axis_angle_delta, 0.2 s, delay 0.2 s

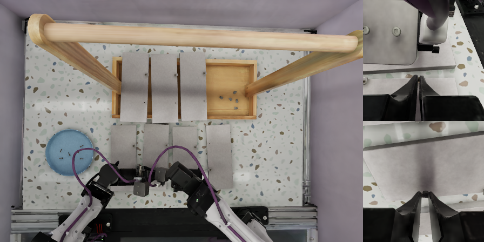R 183 -95 45, 3 21 -98, 99 -13 0, 10. L 191 18 69, -7 -98 -19, -100 7 2, 5. Camera 378 -20 900, 1 -6 -100, -2 -100 5

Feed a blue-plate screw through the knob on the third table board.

right position: -0.5 -0.5 -1.3; rotation: -0.59 0.68 -0.43 2.1; gripper: 2.3
left position: 0.0 0.0 0.0; rotation: -0.34 0.21 -0.92 0.1; gripper: 0.0
